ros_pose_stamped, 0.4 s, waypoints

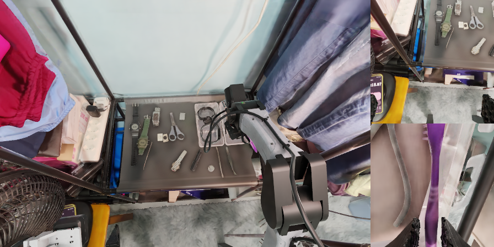R 435 -243 24, 17 -37 -92, 19 -90 39, 22. L 149 185 300, 69 0 -73, 0 -100 0, 94. Camera 152 8 754, 41 -5 -91, -11 -99 0
right_pose: {position: {x: 0.4349, y: -0.2431, z: 0.0237}, orientation: {x: 0.972, y: 0.110, z: 0.064, w: 0.195}}
right_gripper: {position: 0.0218}
left_pose: {position: {x: 0.1489, y: 0.1854, z: 0.2999}, orientation: {x: -0.929, y: -0.002, z: -0.371, w: 0.002}}
left_gripper: {position: 0.0940}

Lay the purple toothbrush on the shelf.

right_pose: {position: {x: 0.4349, y: -0.2440, z: 0.0233}, orientation: {x: 0.972, y: 0.110, z: 0.063, w: 0.197}}
right_gripper: {position: 0.0172}
left_pose: {position: {x: 0.1490, y: 0.1854, z: 0.3001}, orientation: {x: -0.929, y: -0.001, z: -0.371, w: 0.002}}
